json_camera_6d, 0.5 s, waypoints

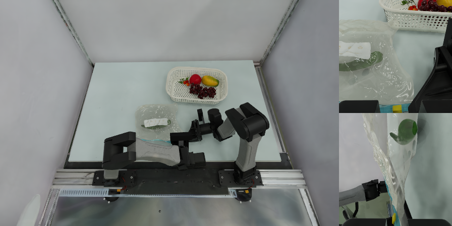R 77 144 949, -97 21 12, 21 49 84, 1. L 49 158 941, -3 -49 87, 100 -5 1, 12. Camera 955, -3 -50 -87
{"right": {"position": [0.077, 0.144, 0.949], "rotation": [-0.120, -0.844, 0.523, 0.215, 0.493, 0.843], "gripper": 0.001}, "left": {"position": [0.049, 0.158, 0.941], "rotation": [-0.036, -0.870, -0.491, 0.999, -0.047, 0.010], "gripper": 0.012}}

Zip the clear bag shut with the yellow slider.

{"right": {"position": [0.077, 0.144, 0.950], "rotation": [-0.112, -0.846, 0.522, 0.219, 0.491, 0.843], "gripper": 0.000}, "left": {"position": [0.060, 0.157, 0.939], "rotation": [-0.039, -0.868, -0.494, 0.999, -0.047, 0.004], "gripper": 0.003}}
